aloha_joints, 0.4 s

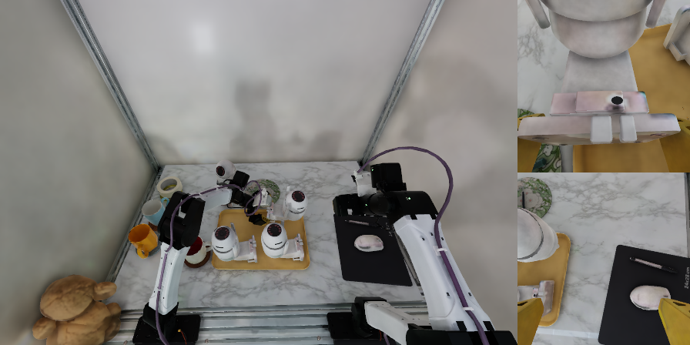R joints 0 65 74 -63 -4 -5, 285 -298 265, 58 5 -81, 9 -100 0, 93. L joints -25 131 93 -24 50 65, 402 -35 64, -7 -83 -56, -98 17 -13, 88. Camera -116 -2 841, 69 1 -72, -1 -100 -2
[-0.433, 2.285, 1.631, -0.423, 0.874, 1.142, 0.94, 0.003, 1.136, 1.299, -1.105, -0.064, -0.095, 1.00]

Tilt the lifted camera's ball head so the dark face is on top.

[-0.434, 2.320, 1.607, -0.503, 0.969, 1.191, 0.50, 0.022, 1.053, 1.191, -1.000, -0.012, -0.027, 1.00]
